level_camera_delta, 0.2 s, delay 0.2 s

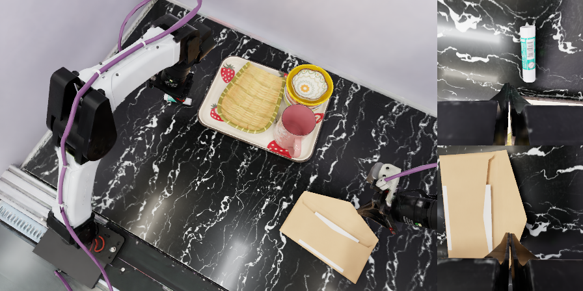R 343 684 64, -60 75 27, 57 16 80, 0. L -112 696 366, -34 94 7, 33 5 94, 0. Camera 766, 0 95 31, 100 0 0

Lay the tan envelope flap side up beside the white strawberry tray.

R500500500500500500500 L502494521504492493500
